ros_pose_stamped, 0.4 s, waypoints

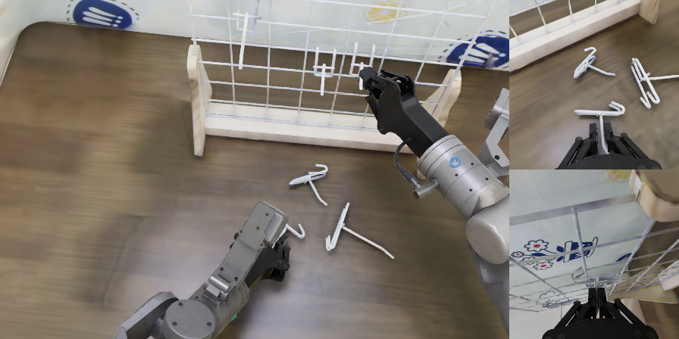R 597 -61 225, 78 61 -13, -16 0 -99, 3. L 442 33 16, 73 -40 -56, -48 -88 0, 10. Camera 131 36 905, 42 4 -90, 10 -100 0
right_pose: {position: {x: 0.5966, y: -0.0608, z: 0.2247}, orientation: {x: -0.656, y: 0.364, z: -0.261, w: 0.607}}
right_gripper: {position: 0.0025}
left_pose: {position: {x: 0.4418, y: 0.0331, z: 0.0155}, orientation: {x: 0.854, y: -0.221, z: 0.456, w: 0.117}}
left_gripper: {position: 0.0098}

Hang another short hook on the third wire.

right_pose: {position: {x: 0.5946, y: -0.0610, z: 0.2107}, orientation: {x: -0.656, y: 0.358, z: -0.268, w: 0.608}}
right_gripper: {position: 0.0216}
left_pose: {position: {x: 0.4400, y: 0.0309, z: 0.0235}, orientation: {x: 0.854, y: -0.220, z: 0.456, w: 0.119}}
left_gripper: {position: 0.0000}
